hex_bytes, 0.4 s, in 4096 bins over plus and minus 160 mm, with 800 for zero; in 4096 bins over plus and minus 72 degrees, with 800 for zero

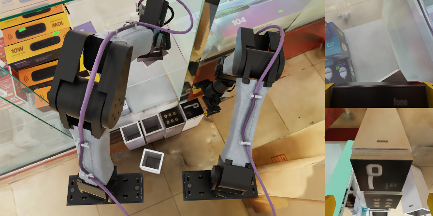R 182 888 336, -32 94 -10, 38 3 -93, 92. L -35 639 465, -6 82 57, 100 0 10, 84. Camera 1156, 2 94 33, 100 -2 0

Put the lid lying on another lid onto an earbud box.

80D8058127FC8028000008DD8126CB7DB8617F8548
